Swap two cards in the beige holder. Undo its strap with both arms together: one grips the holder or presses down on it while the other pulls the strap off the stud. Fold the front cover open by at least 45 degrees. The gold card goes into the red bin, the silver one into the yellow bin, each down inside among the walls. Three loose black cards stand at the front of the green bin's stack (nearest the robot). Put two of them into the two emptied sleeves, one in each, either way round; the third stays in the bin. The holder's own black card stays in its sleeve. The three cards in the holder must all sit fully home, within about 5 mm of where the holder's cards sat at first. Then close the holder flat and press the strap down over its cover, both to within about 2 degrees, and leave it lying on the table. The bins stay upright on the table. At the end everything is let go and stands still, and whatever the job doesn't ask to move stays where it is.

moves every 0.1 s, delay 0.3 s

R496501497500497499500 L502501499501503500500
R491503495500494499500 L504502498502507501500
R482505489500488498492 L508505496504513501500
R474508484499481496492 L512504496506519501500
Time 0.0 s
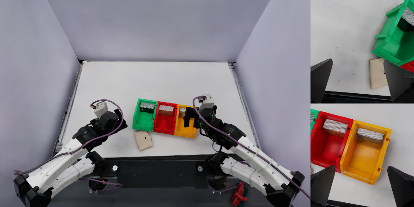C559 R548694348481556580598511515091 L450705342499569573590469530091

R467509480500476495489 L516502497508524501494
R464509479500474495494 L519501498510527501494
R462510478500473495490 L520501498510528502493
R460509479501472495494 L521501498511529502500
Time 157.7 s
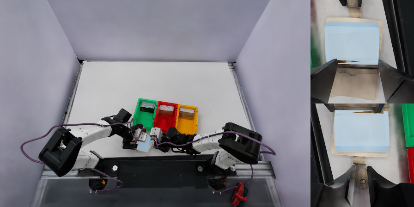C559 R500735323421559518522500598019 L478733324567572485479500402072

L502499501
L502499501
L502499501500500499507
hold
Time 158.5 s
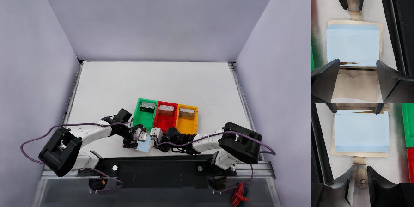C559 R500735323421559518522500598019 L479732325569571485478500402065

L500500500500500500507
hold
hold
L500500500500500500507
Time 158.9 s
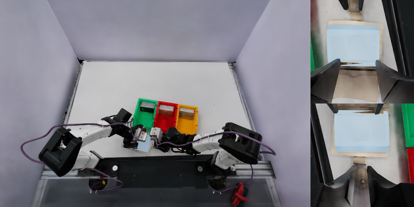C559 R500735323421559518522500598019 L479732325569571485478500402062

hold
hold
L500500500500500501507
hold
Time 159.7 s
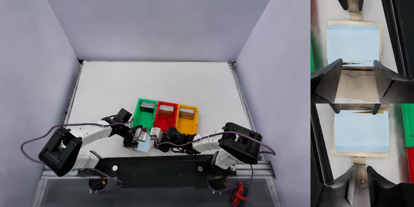C559 R500735323421559518522500598019 L479732324569571485478500402055

L500500501500500500507
hold
hold
L500499501500500500507
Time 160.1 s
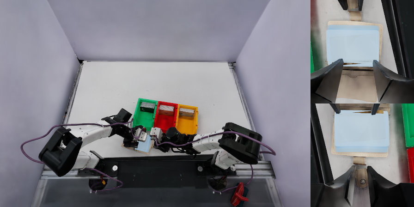C559 R500735323421559518522500598019 L479732324569571485478500402052

hold
hold
L500499500500500500507
hold
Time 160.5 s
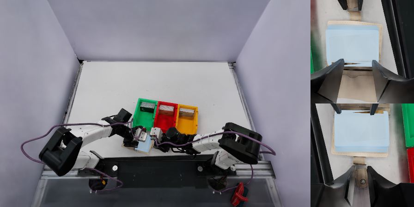C559 R500735323421559518522500598019 L479733324569571484478500402048

hold
L500500500500500500507
hold
hold
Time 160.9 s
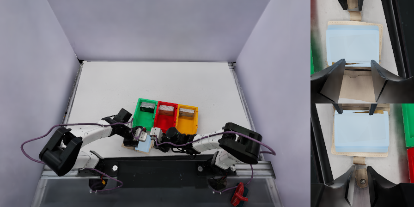C559 R500735323421559518522500598019 L479733324569571485478500402045

L500500500500500500507
hold
hold
L500500500500500500507
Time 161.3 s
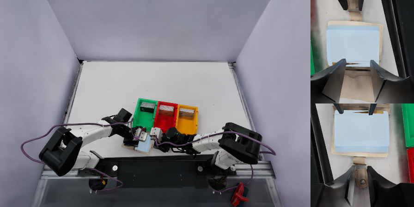C559 R500735323421559518522500598019 L479732324569571485478500402042

hold
hold
L500500500500500500507
hold
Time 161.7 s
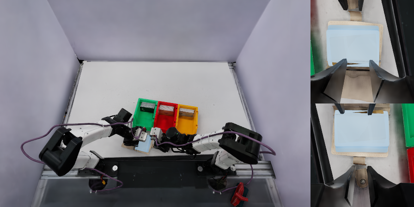C559 R500735323421559518522500598019 L479732324569571485478500402039

hold
L500500500500500500507
hold
hold
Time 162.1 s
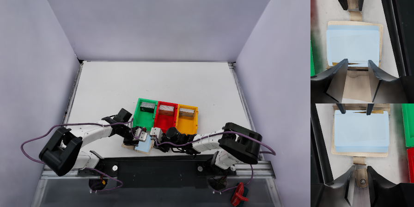C559 R500735323421559518522500598019 L479732324569571485478500402035

L500500500500500500508
hold
hold
hold
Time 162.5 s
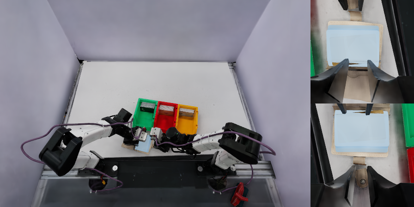C559 R500735323421559518522500598019 L479732324569571485478500402032

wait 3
L500501499
L500502499
L499503499
L499505499
L499505499
L499506499
L499507499
L499507499
L499507498
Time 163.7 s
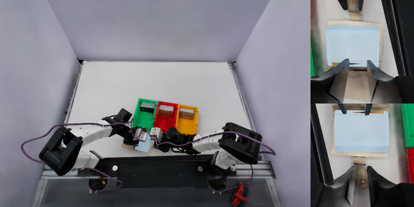C559 R500735323421559518522500598019 L479733324569571484478500402031

L499508498
L498508497
L498508497
L496507496
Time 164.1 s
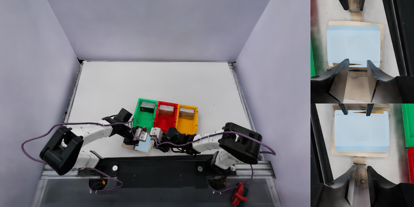C559 R500735323421559518522500598019 L479733325569571485478500402031

L495507496
L494507496
L493507496
L491507496
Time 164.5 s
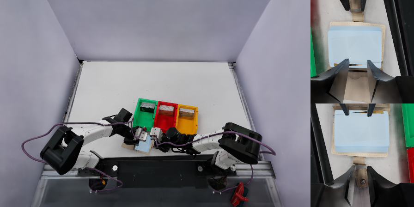C559 R500735323421559518522500598019 L479733325569571485478501402031

L490507496
L489507495
L489507494
L489507493497501501500
L489507493497501501500
L491506492497501501500
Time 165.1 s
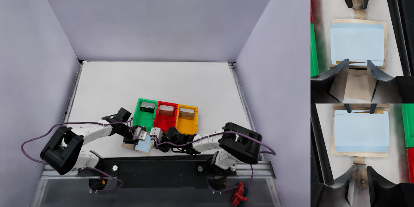C559 R500735323421559518522500598019 L478733327569571486479502402031

L493506492
L494503492
L495500493
L496498494498501501514
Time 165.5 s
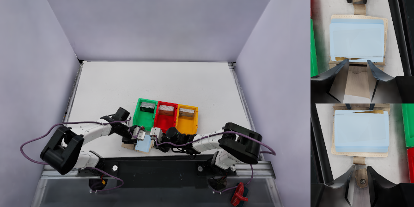C559 R500735323421559518522500598019 L477733327569571486479501402031

L498496496499501500508
L501495500500501500529
L504495503501500499521
L506496504501500499540
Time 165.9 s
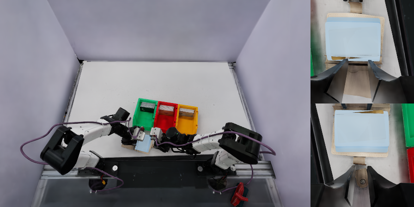C559 R500735323421559518522500598019 L476734325568572484478499402039

L506498503501500499526
L505499503500500499519
L504500502
L503500503
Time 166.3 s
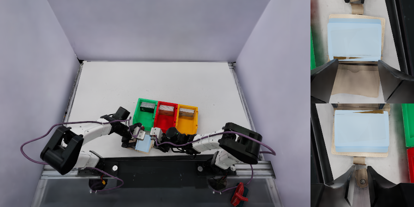C559 R500735323421559518522500598019 L476733326568572484478499402086

L503499502
L503499502
L503499502
L503499502
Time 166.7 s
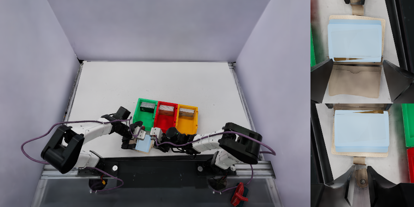C559 R499735323421559518522500598019 L477733326568572484478499402089

L502499501
hold
hold
hold
hold
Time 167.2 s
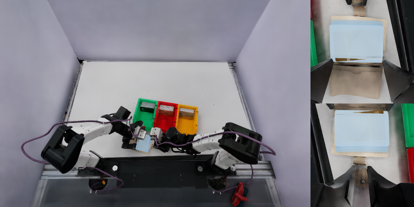C559 R499735323421559518522500598020 L477733327568571484479499402089

hold
L500500500500498498500
L501501500500496496500
L501502499499494494500
L499503497499492492500
L497503496498494494500
L497502499499495496500
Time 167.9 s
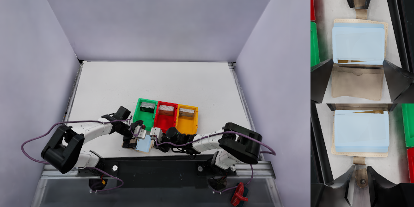C559 R500735323421559518522500598020 L479732327571569486480500402089

L498501501500497498500
L497503499
L495504497
L495504497
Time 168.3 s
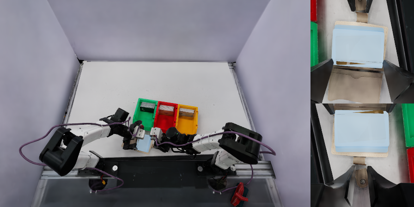C559 R500735323421559518522500598020 L479732327575565488484500401089

L495503497
L497501499
L498501500
hold
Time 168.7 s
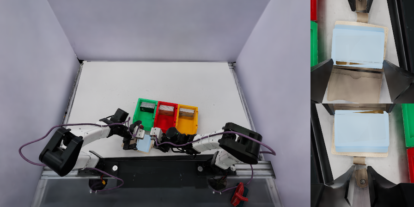C559 R500735323421559518522500598020 L479733326575565488485500401089

hold
hold
hold
L500501500
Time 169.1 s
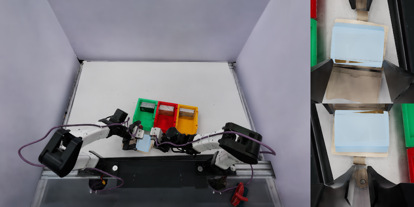C559 R500735323421559518522500598020 L478733326575565489486500401089

L499502500
L499503500
L499504500
L500504499
L500504500
L500504500
L500504500
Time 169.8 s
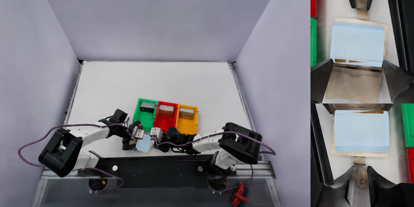C559 R500735323421559518522500598020 L478733326575565489486500401089

L500504499
L501504499
L501503499
L501502499
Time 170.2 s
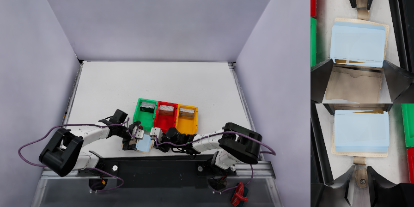C559 R500735323421559518522500598020 L478734326575565490486500401089

L501502499
L501502499
L501502499
L500502499
hold
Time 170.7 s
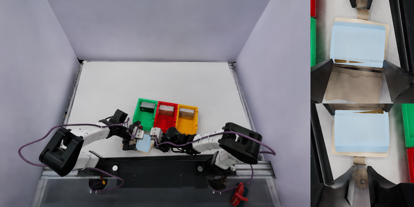C559 R500735323421559518522500598020 L478734326575565490486501401089

hold
hold
hold
L499501500
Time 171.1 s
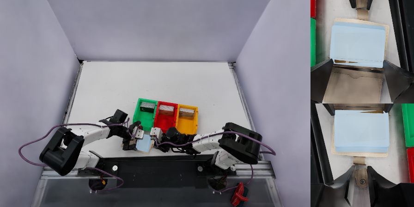C559 R500735323421559518522500598020 L478734326576564489486500401089

L498502501
L498502501
L498502501
L498502500
L498502500
L498502500
L498502500
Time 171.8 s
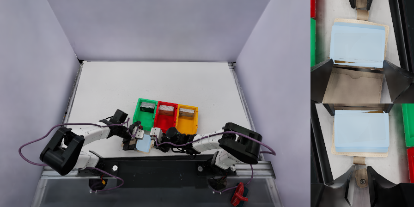C559 R500735323421559518522500598019 L478734326576564489486500401089

L498501500
L498501500
L498502500
L498501500
L498502500
L498502500
L498499500
L498497500
L498494500
L498492500
L498492500
L498492501
L500492502501501502475
L501492502501502503475
L502493502501504504460
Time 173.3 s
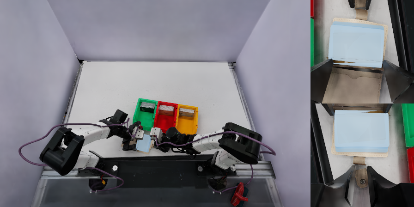C559 R500735323421559518522500598019 L478734326575565488486499401089

R501500502 L502495499501505504469
R501500503 L503497496500506505460
R501500503 L503498494499506505471
R501500502 L500500500500500500481
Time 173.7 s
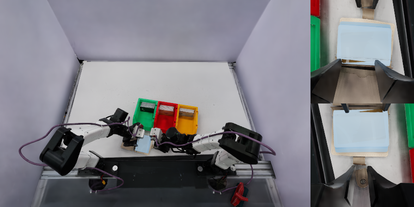C559 R499735322421559516521501598020 L478733328574567490486501401051

L500500500500500500500
hold
hold
hold
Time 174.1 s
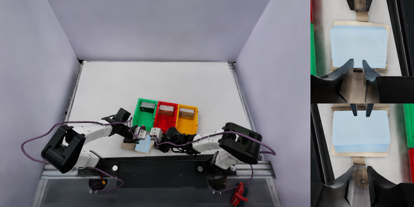C559 R499735322421559517522501598020 L479734326572568486482499402015

hold
L498500499
L498500499
L498500498
L497500498
L497501498
L497501498
L497500498
L497500498
L497500498
L497501498
L498501498
L498501498
L498500499
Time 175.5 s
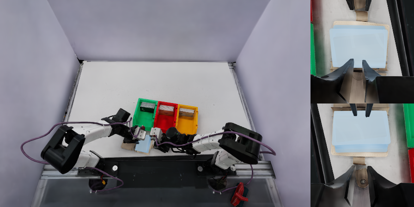C559 R499735322421559517521500598020 L479734326572567486481500402015

L499500499
hold
hold
hold
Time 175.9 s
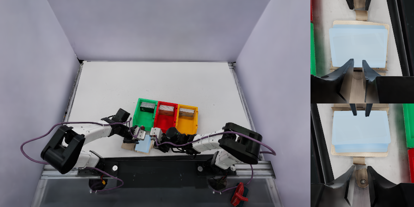C559 R499735322421559517522500598020 L479734326573567486481500402015

hold
L500500500
L500501501
hold
L500502501
L499503501
L499504501
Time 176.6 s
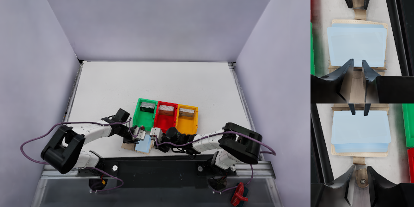C559 R499735323421559518522500598020 L478734326572568486481499402015

L499504500
L499505500
L499505500
L499505500
L499505501
L499505502
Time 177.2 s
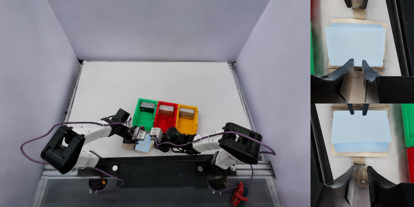C559 R500735323421559518522500597020 L478734326572568486481499402015

L499505502
L499503502
L499502503
L499501503
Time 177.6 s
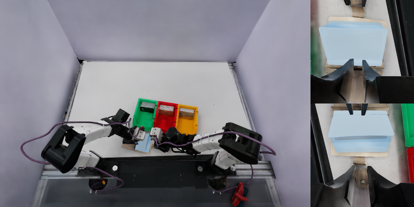C559 R500735323421559518522500597020 L478736325572568485482498402015

L498501503
L497502503
L496502503
L496503504
